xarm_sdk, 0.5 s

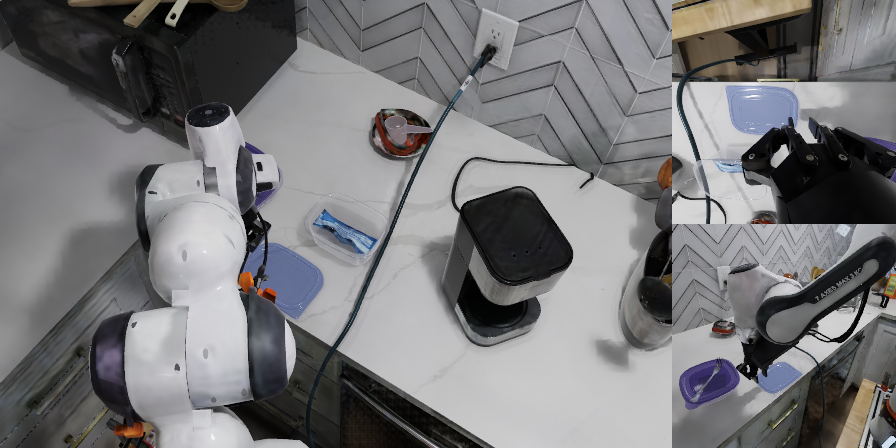R 424 232 56, -3 -9 -100, 13 99 -9, 34. Camera -156 -248 1237, 49 24 -84, 44 -90 0
arm.set_servo_cartesian([424.3, 231.8, 55.8, -174.6, -1.3, 172.4])
arm.set_gripper_position(327)

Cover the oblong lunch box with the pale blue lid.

arm.set_servo_cartesian([422.1, 233.4, 50.8, -174.9, -0.4, 171.8])
arm.set_gripper_position(322)
